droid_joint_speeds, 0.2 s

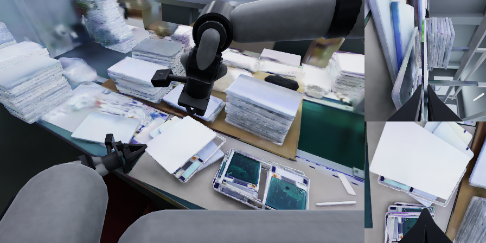R joints -90 25 -78 -105 83 66 4, 430 33 256, 22 12 -97, 93 -31 18, 0. L joints 22 48 12 -106 110 58 -22, 436 190 80, 55 -83 -6, 5 -5 100, 6. Torso joints 598. Base. Camera 63 60 591, 70 0 -71, 0 -100 0

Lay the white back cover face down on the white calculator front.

[0.00, -0.01, 0.00, 0.02, 0.01, 0.00, -0.01, 1.00, 0.00, 0.00, 0.00, 0.00, 0.00, 0.00, 0.00, 1.00, 0.000, 0.000, 0.000, 0.00]
